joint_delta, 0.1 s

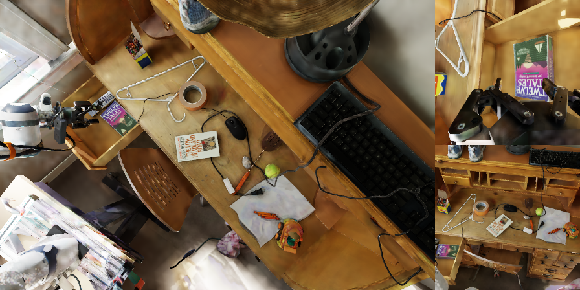R joints 40 47 3 -114 -82 129 41, 493 269 129, 57 -49 -66, -73 7 -68, 75. Camera 627 -287 1091, 7 5 -100, 58 -81 0

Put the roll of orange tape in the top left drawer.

R453348514420584511413501
